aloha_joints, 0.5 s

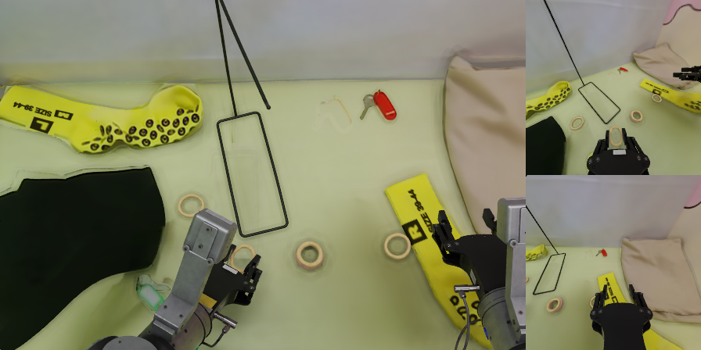R joints -31 16 7 -130 18 40 -4, 403 -260 111, 85 3 -52, 4 -100 0, 51. L joints 14 23 33 -124 -24 47 16, 363 36 63, 67 -38 -65, -47 -88 3, 30. Camera 154 -5 851, 39 2 -92, 1 -100 -1
[0.239, 0.403, 0.574, -2.164, -0.416, 0.827, 0.287, 0.42, -0.542, 0.274, 0.122, -2.267, 0.323, 0.695, -0.078, 0.73]

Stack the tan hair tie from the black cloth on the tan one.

[0.191, 0.394, 0.683, -2.122, -0.396, 0.806, 0.267, 0.41, -0.542, 0.274, 0.122, -2.267, 0.323, 0.695, -0.078, 0.75]
